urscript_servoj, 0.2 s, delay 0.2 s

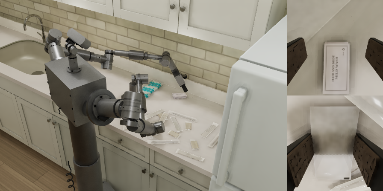R joints 149 -118 -111 -65 23 109 39, 321 50 14, -2 0 -100, 33 -95 0, 46. L joints 11 104 -57 -26 -40 59 -18, 760 66 79, 43 -20 -88, -43 -90 -1, 71. Camera -553 -1268 1275, 48 67 -56, 81 -59 0
servoj([2.6041, -2.0620, -1.9369, -1.1327, 0.3944, 1.8947, 0.6828]) # right
rq_move(106) # right
servoj([0.1956, 1.8166, -0.9981, -0.4598, -0.6974, 1.0300, -0.3135]) # left
rq_move(24) # left

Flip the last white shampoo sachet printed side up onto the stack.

servoj([2.6288, -2.0783, -1.9258, -1.1399, 0.3915, 1.9184, 0.7001]) # right
rq_move(118) # right
rq_move(23) # left
